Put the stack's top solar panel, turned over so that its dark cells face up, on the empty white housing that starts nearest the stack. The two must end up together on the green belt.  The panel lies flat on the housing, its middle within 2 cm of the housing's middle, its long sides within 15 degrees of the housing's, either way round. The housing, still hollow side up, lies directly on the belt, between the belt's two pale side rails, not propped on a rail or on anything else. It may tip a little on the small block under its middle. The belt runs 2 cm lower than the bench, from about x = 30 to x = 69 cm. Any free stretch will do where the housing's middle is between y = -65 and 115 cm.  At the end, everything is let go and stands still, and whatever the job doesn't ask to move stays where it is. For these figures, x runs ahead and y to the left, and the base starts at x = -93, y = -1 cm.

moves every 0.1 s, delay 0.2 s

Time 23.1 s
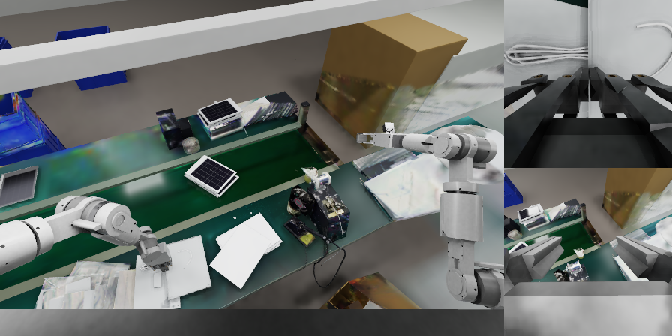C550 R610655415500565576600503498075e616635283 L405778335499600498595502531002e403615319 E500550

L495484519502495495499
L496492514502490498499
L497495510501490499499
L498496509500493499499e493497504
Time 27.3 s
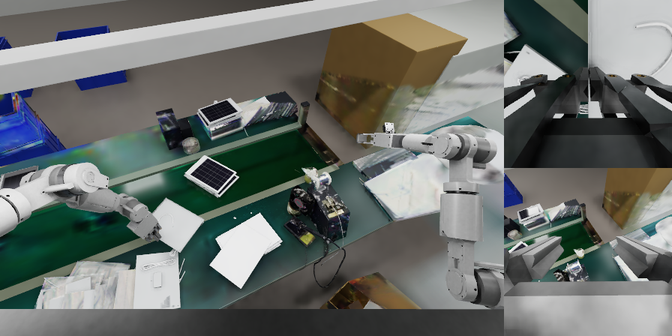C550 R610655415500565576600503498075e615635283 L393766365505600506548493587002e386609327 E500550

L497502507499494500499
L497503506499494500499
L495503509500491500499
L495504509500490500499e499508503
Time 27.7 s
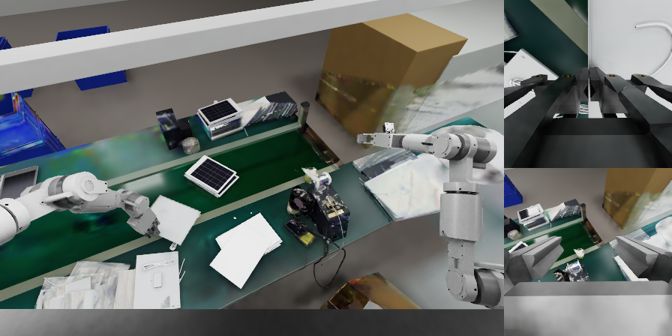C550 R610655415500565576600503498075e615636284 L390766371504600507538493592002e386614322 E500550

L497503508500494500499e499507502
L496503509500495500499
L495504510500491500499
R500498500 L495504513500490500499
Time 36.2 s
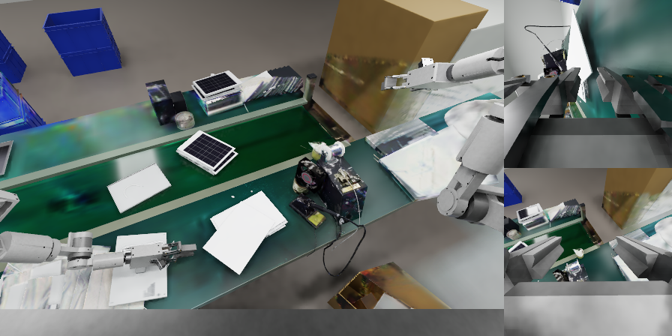C550 R611602414500565576600502498075e616614320 L447725336586542530460591488025e346617302 E500550

L503504502500499500500
L506508505
L506507504500499500500
L508507503500498500500
L510508505500496499500e519507504
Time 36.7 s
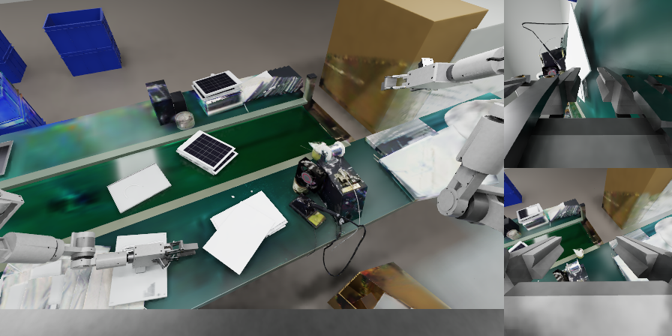C550 R611602414500565576600502498075e616614320 L448727338585542531460591487025e349618302 E500550

L508506504500497499500e518504507
L509504503
L512502506500499500500
L510501504
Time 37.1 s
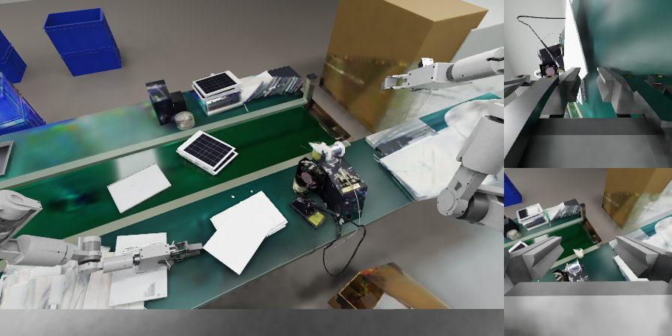C550 R611602414500565576600502498075e616614320 L452730339584541534461591485025e355621303 E500550

L511500504e514499510
L512500505e517498512
L514499506
L513499505
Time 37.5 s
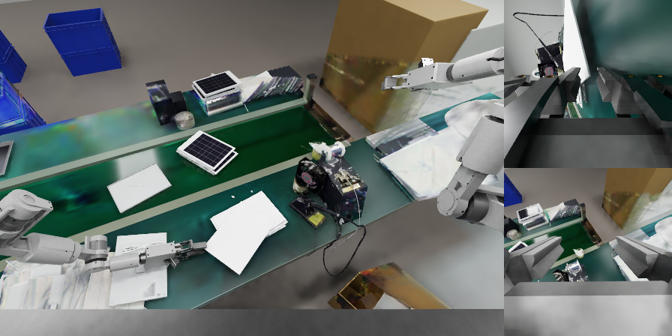C550 R611602414500565576600502498075e616614320 L457730341584542535461591485025e360622305 E500550

L513499505
L509499504
L503497501501500499475
L499495500501500498475e505500502
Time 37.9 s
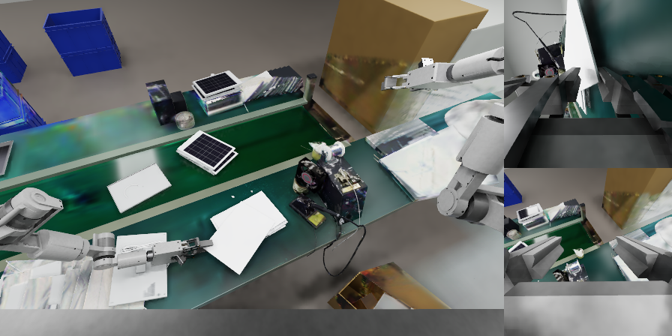C550 R611602414500565576600502498075e616614320 L461730343584542534461591485025e363622307 E500550

L499487500502500495486e503499503
L500480501503500494489
L501478500503500493490
L502477501502500493491
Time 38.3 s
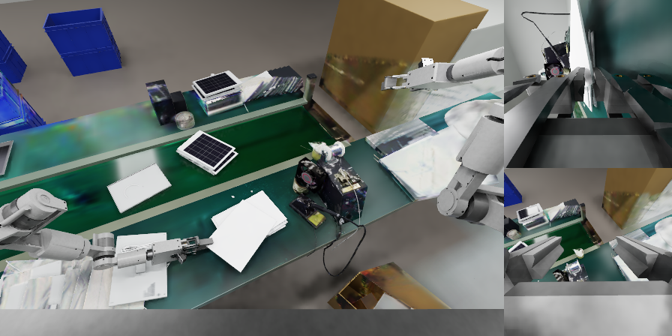C550 R611602414500565576600502498075e616614320 L462725344587535536467594488010e364622307 E500550

L503477500502500493493
L503477502503500493494
L502466501503500493495
L500456500503500494500
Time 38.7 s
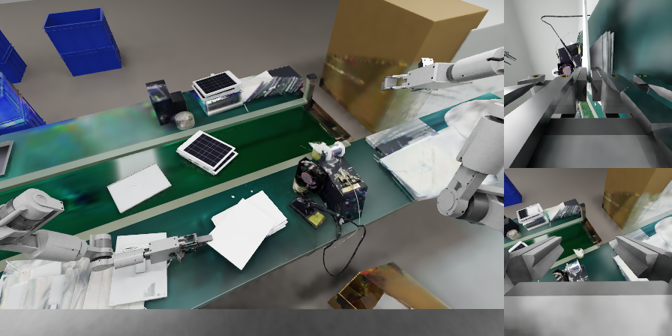C550 R611602414500565576600502498075e616614320 L464715344590524537477597492004e361620308 E500550

L500472502501500496500
L499491503e500495506
Le503498504
hold
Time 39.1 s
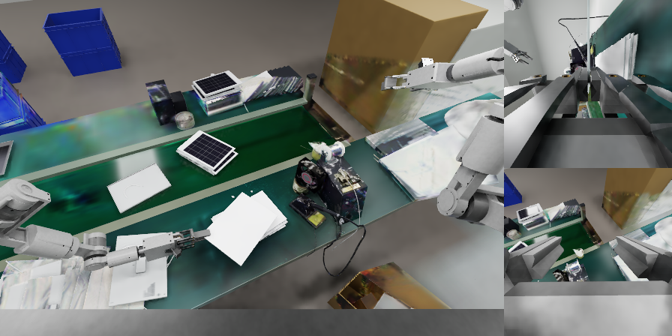C550 R611602414500565576600502498075e616614320 L463705344591519538482598494003e357617310 E500550

hold
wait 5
L500483500508501501497
L500466500516502502497
L500461501517502502497
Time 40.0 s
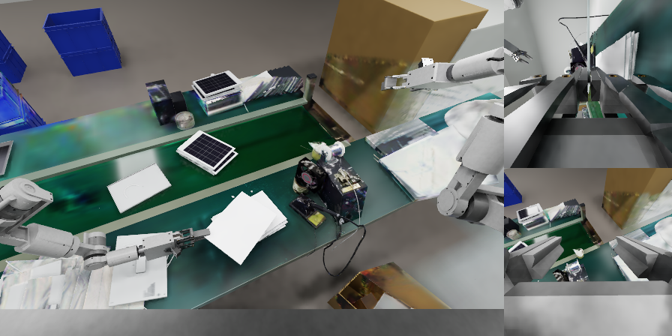C550 R611602414500565576600502498075e616614320 L463702343591517537481598499003e356615311 E500550

L500461502517502502497
L500461501517502502497e488480513
L499460501517501502497e489479513
L499476502531502509497
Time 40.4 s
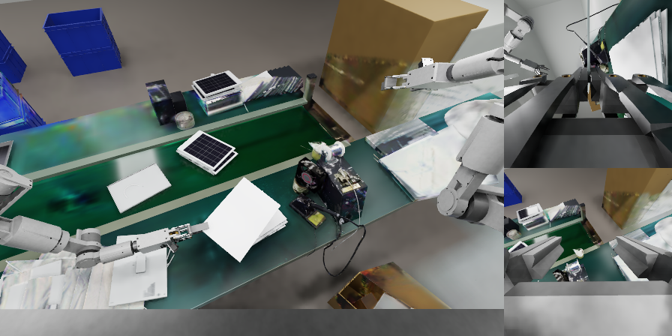C550 R611602414500565576600502498075e616614320 L464685343592510538479594527003e349609314 E500550

L499494502545503517497
L500499500548504519497
L500500500548504519497e501499501
L500501500548504519497e503499503
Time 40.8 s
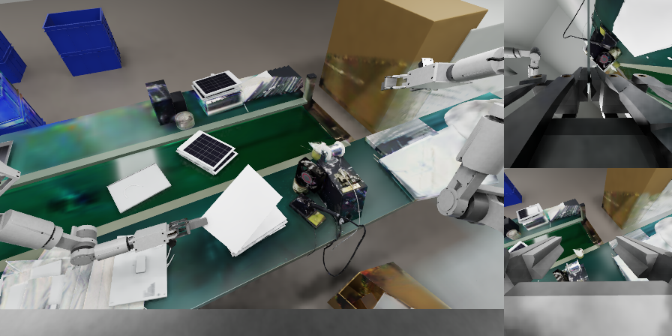C550 R611602414500565576600502498075e616614320 L464679344592507538465555576003e346605315 E500550

L500500501548503519497
L500499500548503518497
L499500500548504519497e500500500
L499500500549504519497e502498503
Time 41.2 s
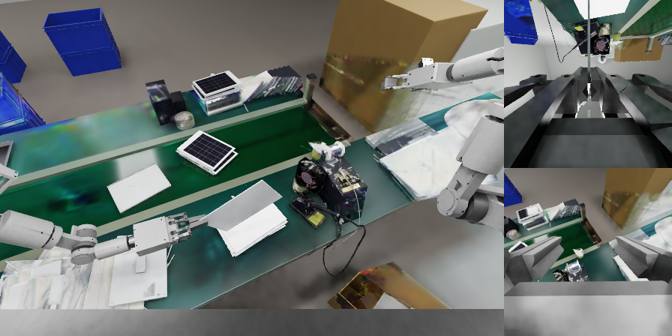C550 R611602414500565576600502498075e616614320 L464678344593506537466476591003e345606314 E500550

L500499500548504519497
L500500500526502510497
L500500500504500501497
hold
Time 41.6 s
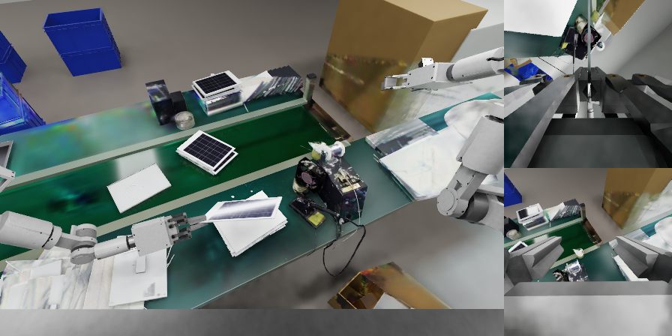C550 R611602414500565576600502498075e616614320 L464678343593507535483421559003e345606313 E500550

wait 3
L497504504500499501497e500500499
L488514514501496503497e500503496
L475526527502491505497e500508491
L460537538503487507497e500511486
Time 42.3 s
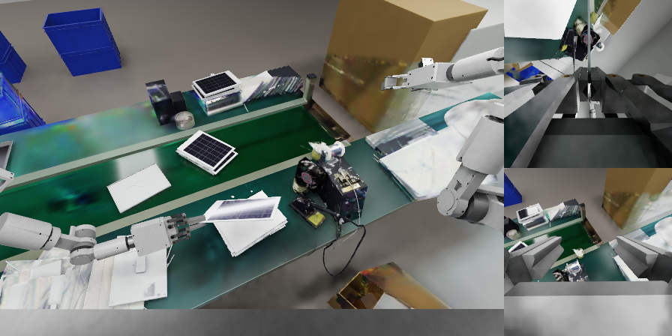C550 R611602414500565576600502498075e616614320 L461681346592508538483420558003e344607312 E500550

L446544544504484509497e500514483
L432545548505482511497e499515480
L419544548506480513497e499516476
L409539545508480514497e500517473
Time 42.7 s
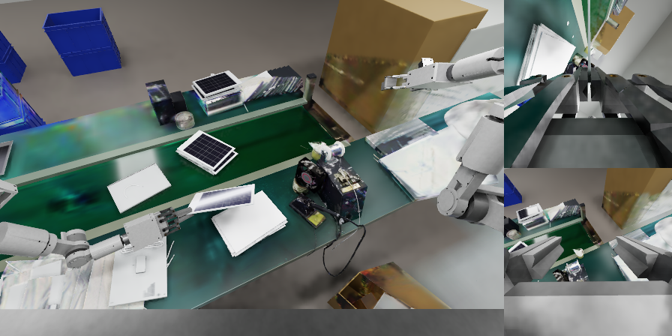C550 R611602414500565576600502498075e616614320 L439699365579517559482415549003e344613305 E500550

L403530538509481514497e500518471
L401520530510481514497e500516471
L403510523511483514497e501515471
L411501516510485513497e500512473
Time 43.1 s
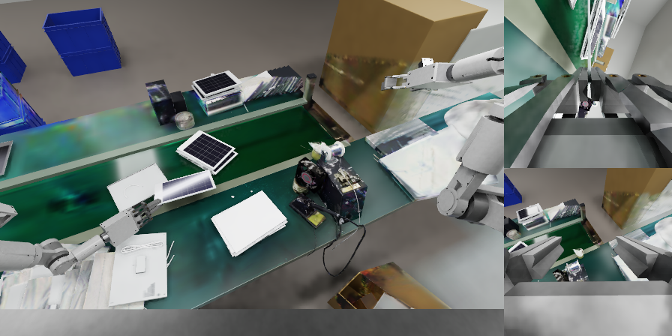C550 R611602414500565576600502498075e616614320 L397711383554521582489406531003e344619294 E500550

L423495509509487512497e499509476
L437491504508490509497e499507480
L454490501506493507497e499504485
L475494500503496504498e496500492
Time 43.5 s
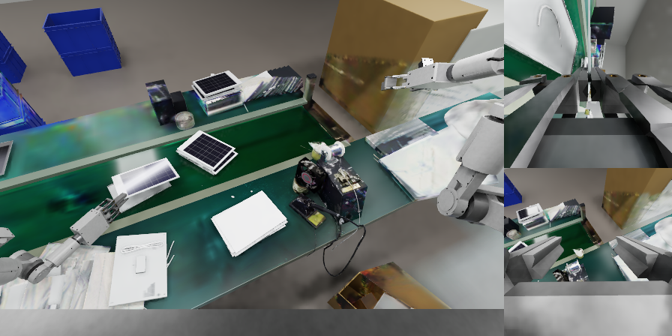C550 R611602414500565576600502498075e616614320 L363710388534516593502401516003e344624284 E500550

L490497500e497498498
hold
hold
hold
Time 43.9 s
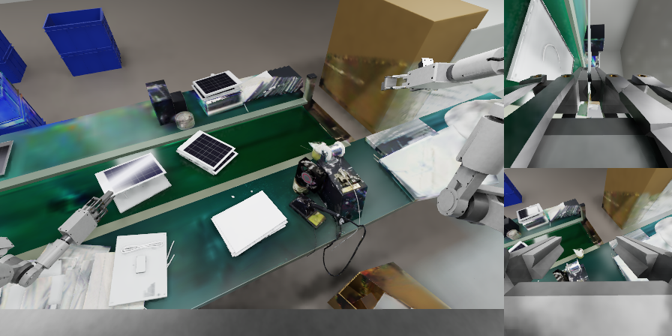C550 R611602414500565576600502498075e616614320 L357708388530514594504401514003e345626280 E500550

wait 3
L500506500
L501511500499500501497
L502513498e513517489
L501515498499501500497
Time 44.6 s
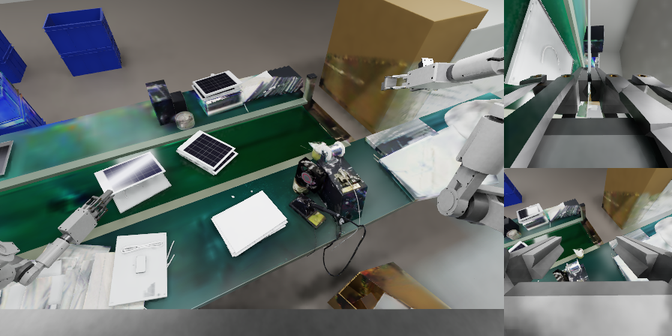C550 R611602414500565576600502498075e616614320 L357710389530515594506401514003e349629278 E500550

L501513500
L501513500
R500498500 L500514500499500500497
L500516499
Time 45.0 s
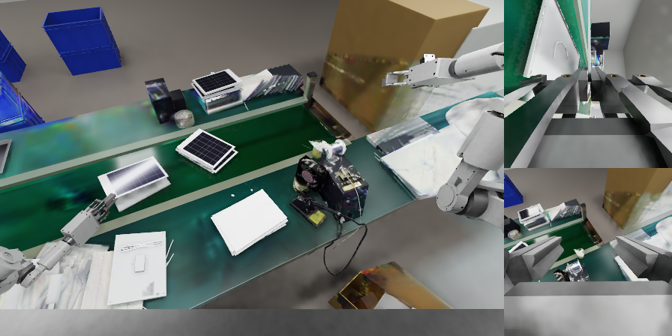C550 R610599414500565576600503498075e616611322 L358711388531516594506401515003e351630276 E500550

R500496500 L500510500
R500497500 L500512500499501501497
R500496500 L500513500
R500498500 L500512500496500501514
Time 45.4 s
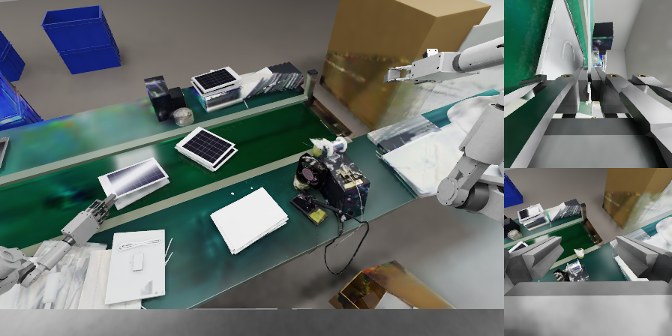C550 R610595414500565576600503498075e616609324 L358713388531518593506402517003e350629277 E500550

R500497500 L500509499491500502508
R500495499 L500505499490500503510
R500496500e501489480 L498504500489499503500e522484488
Re501488471 L496502503490499503507e545495472
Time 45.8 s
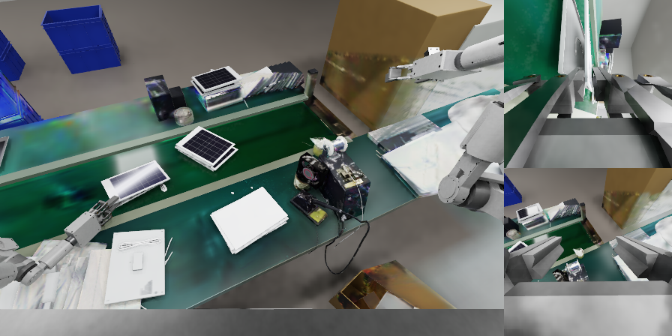C550 R611595414500565576600502498075e616608324 L358718387531528591510404526012e345623282 E500550

Re500487468 L497504500490500504506e556497477
Re500487468 L500506499490500503508e557496484
R500503500e500489467 L500505500490500503505e555496487
R500506500e500492470 L499499495494500502500e550501483
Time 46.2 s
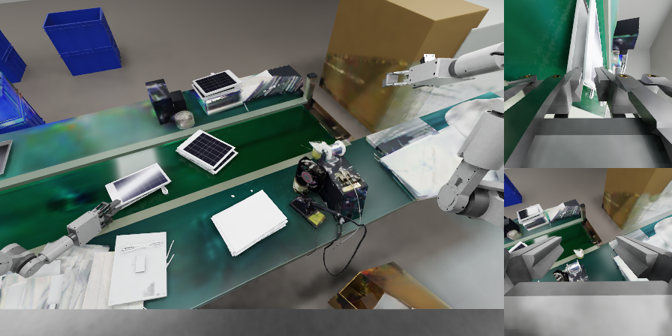C550 R611601415500565576600502498075e616613320 L357729387528543586514410540018e340621285 E500550

R500507499e500495473 L497494491e546506477
R501508499e500497477 L497493488e538507476
R501509499 L500493486e524502481
R500510499 L501495488
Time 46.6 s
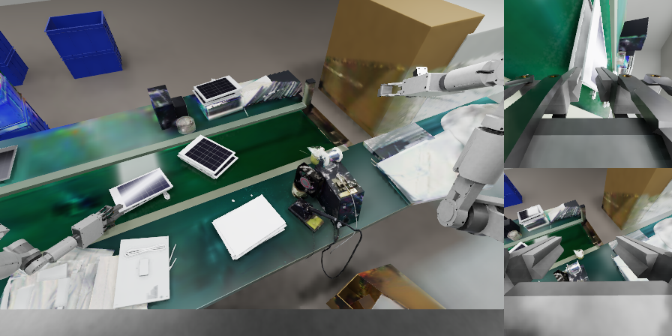C550 R611610415500565576600502498075e616620315 L355738386527547584514412545020e346627284 E500550

R500510499 L497495490
R500510500 L495494489e501496491
R500507500 L493492490e513500484
R500504499 L498495493
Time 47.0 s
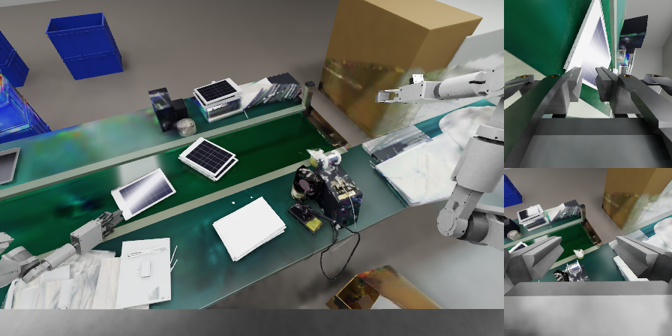C550 R611615415500565576600502498075e616622311 L353738381527547584515412545020e347628280 E500550

R500503500 L496487485
R500504500 L480484476500500502500
R500504500e500499491 L493480484500499498500e535520425
R500503500e500498492 L503473488e556535396
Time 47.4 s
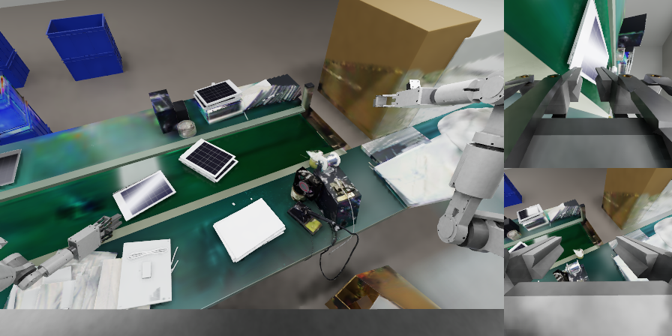C550 R611617415500565576600502498075e616622307 L352737374528548583517412545020e342623279 E500550

L502464484e554537374
Re501504506 L495460487e553546355
R500503500e501511511 L492458491e554556339
R500507499e501518516 L496475495e564574338
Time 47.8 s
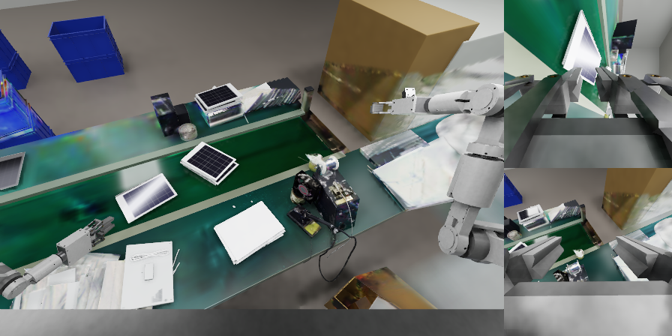C550 R611625415500564576600502498075e616627302 L352732369528547584516412544020e334619279 E500550

R500507499e501524523 L498492499e574593337
R500508499e502531529 L501498498e569598339
R500509499e502537536 L502499497e557597344
R501509499e502544542 Le544594350
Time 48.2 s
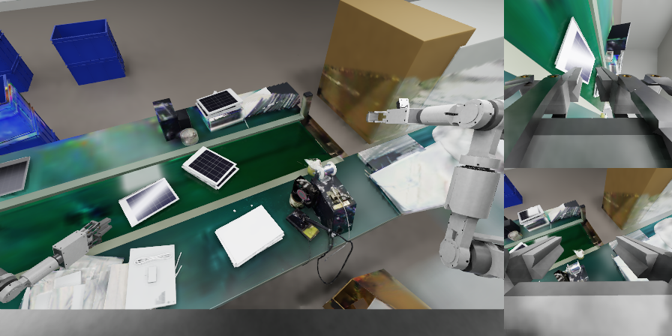C550 R611634415500565576600502498075e616632297 L350735368528546584515411544020e334621277 E500550

R500510499e502550548 L515489505502502501500e519583363
R500512501e502550546 L508493507e532591358
R501506500e502548551 L499497502e532593355
R500506500e502550553 L523484509504503499500e512580369
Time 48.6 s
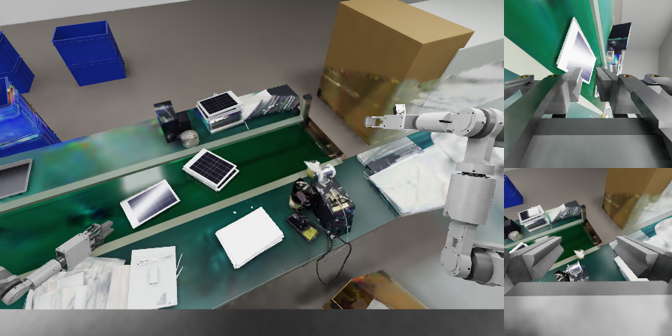C550 R611638415500565576600502498075e615633295 L344741366524550583516413547021e342628269 E500550

R500505501e502545549 L542475515506504495500e492559395
R500503500e502538544 L530489503502502495500e481543426
Re502530539 L508503496e480535451
R500494500e501522535 L498505496e483527465
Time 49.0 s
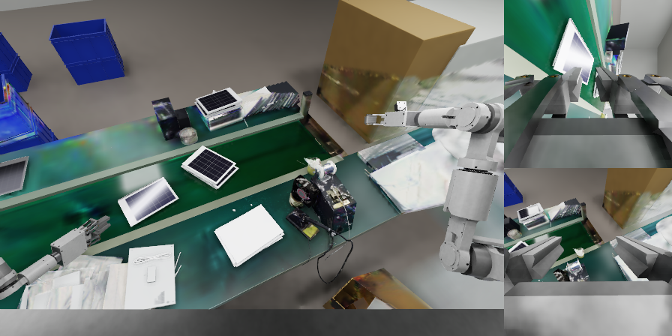C550 R610633414499565576600502499075e615630298 L351728368528547584515411544021e352632249 E500550

R500492500e501515529 L499505498e488521476
R500492499e501509522 L499504498e492515485
R500492499e501503515 L499503498e496508492
R500491499 L499502496
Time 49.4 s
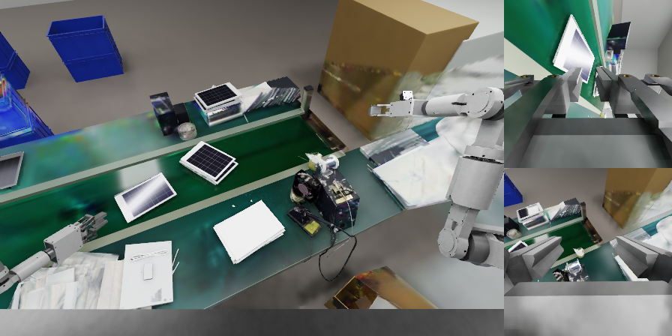C550 R610624415499565576600502499075e616625303 L351719368528546584515411544021e349628241 E500550

R500490499 L501496499
R500492500 L501495499
R500494500 L500497499
R500497499
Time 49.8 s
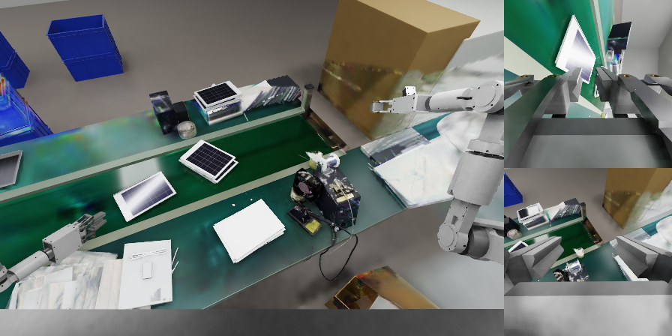C550 R610621415500565576600503498075e616625305 L351719368528547584515412544021e348629239 E500550

hold
hold
hold
hold
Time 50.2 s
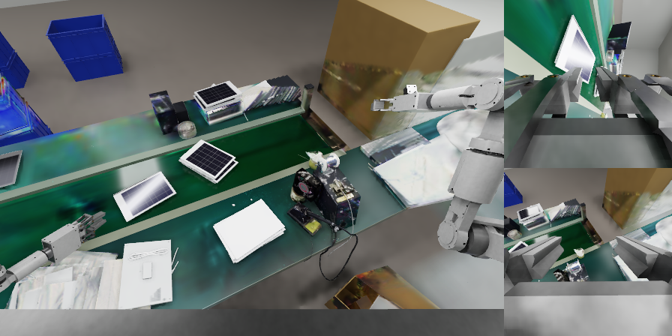C550 R610621414500565576600503498075e616625306 L351719367528547584515412545021e348628239 E500550

hold
hold
hold
hold
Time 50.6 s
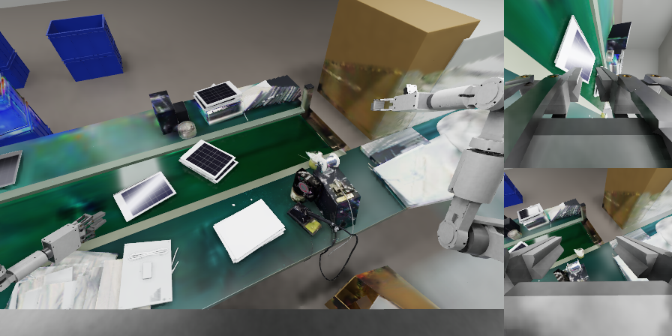C550 R610620414500565576600503498075e616625306 L351718367528547584515412545021e348628239 E500550

hold
hold
hold
hold
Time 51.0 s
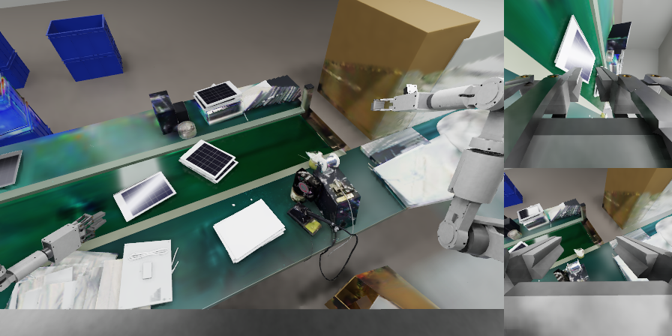C550 R610620414500565576600503498075e616625306 L351718367528547584515412545021e348628239 E500550

hold
hold
hold
hold
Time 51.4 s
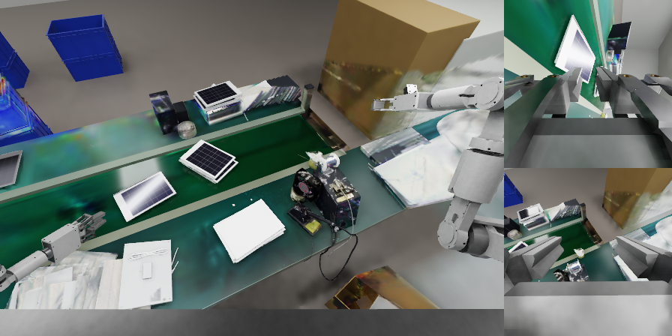C550 R610620414500565576600503498075e616625306 L351718368528547584515412545021e348628239 E500550

done
